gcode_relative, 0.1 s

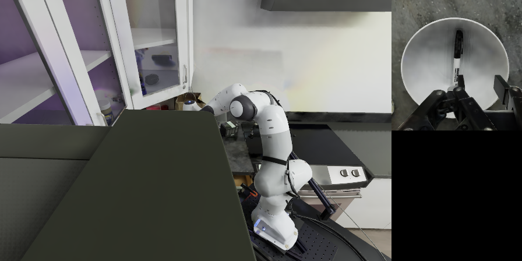R 650 -69 105, 0 -3 -100, -39 92 -3, 45. Camera -127 609 989, 59 -55 -59, -68 -73 0

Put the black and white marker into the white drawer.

G91 G1 X2.7 Y-0.9 Z-0.4 A0.2 B-0.1 C-0.3 S44.6
